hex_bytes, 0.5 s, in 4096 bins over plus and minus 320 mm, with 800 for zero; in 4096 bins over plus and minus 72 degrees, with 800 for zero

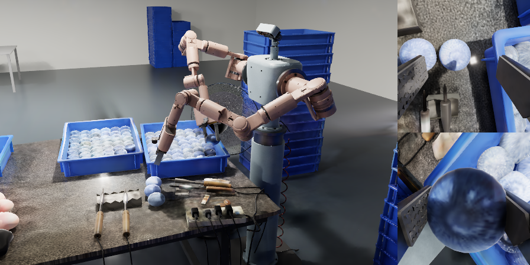R 71 698 1804, 17 90 -40, -81 36 46, 60. L -191 700 1579, -36 92 16, -2 -18 98, 73. Camera 864, 0 34 94, 100 0 0

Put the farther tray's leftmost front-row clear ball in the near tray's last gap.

7BE81D9D97EC7FC7E94FE8008008008008008001C6
